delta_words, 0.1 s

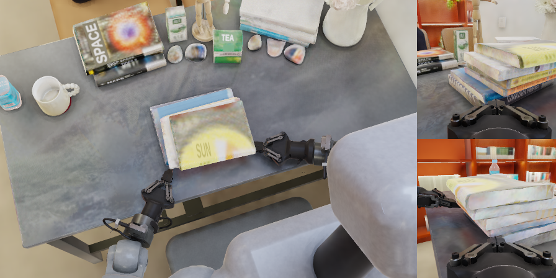R 100 1368 441, -96 23 16, 16 0 99, 0. L -98 1367 381, 34 23 91, 94 0 -35, 0. Camera 1397, 0 95 32, 100 0 0

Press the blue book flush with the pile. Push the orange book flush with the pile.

R left 1 up 2 away 6 tipaway 0 L left 2 up 1 away 5 tipaway 0
